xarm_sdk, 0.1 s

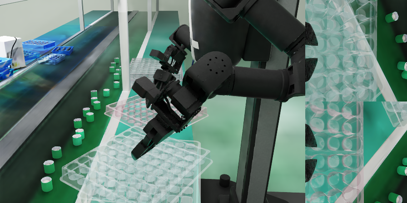R 248 -88 47, 41 46 -78, 75 -66 0, 20. L 252 363 85, 49 -30 -82, -54 -84 -1, 20. Camera 160 1155 582, 6 -92 -38, -100 -6 0
right.set_servo_cartesian([247.9, -88.2, 47.3, 179.8, -38.4, 48.7])
right.set_gripper_position(181)
left.set_servo_cartesian([252.5, 362.6, 85.2, -179.4, -35.1, -32.8])
left.set_gripper_position(183)

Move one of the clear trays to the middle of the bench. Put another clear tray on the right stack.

right.set_servo_cartesian([251.9, -83.1, 37.4, 179.9, -38.5, 48.7])
right.set_gripper_position(175)
left.set_servo_cartesian([257.4, 358.2, 74.4, -179.7, -35.1, -32.8])
left.set_gripper_position(177)
